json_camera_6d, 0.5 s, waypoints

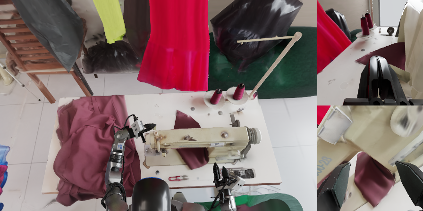R 279 281 962, -3 -80 60, 71 41 58, 65. L -22 98 1031, 92 -29 25, 36 87 -33, 0. Camera 1122, -1 -44 -90
{"right": {"position": [0.279, 0.281, 0.962], "rotation": [0.706, -0.438, -0.557, 0.708, 0.407, 0.577], "gripper": 0.065}, "left": {"position": [-0.022, 0.098, 1.031], "rotation": [0.126, -0.398, -0.908, 0.363, 0.871, -0.332], "gripper": 0.000}}

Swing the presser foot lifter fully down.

{"right": {"position": [0.277, 0.282, 0.962], "rotation": [0.711, -0.440, -0.549, 0.702, 0.404, 0.586], "gripper": 0.066}, "left": {"position": [-0.021, 0.103, 1.058], "rotation": [0.188, -0.416, -0.889, 0.363, 0.871, -0.331], "gripper": 0.000}}
